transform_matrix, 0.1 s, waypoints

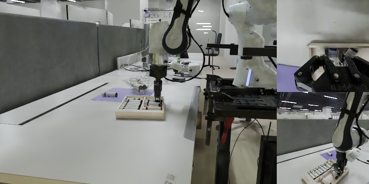R 403 176 18, 0 -1 -100, -11 99 -1, 35. Camera 228 1377 306, 21 -96 -20, -98 -21 0
matrix: -0.994 -0.111 0.003 0.403 -0.111 0.994 -0.007 0.176 -0.002 -0.007 -1.000 0.018; gripper: 0.035

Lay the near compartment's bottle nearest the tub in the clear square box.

matrix: -0.993 -0.119 0.002 0.401 -0.119 0.993 -0.002 0.176 -0.002 -0.002 -1.000 0.020
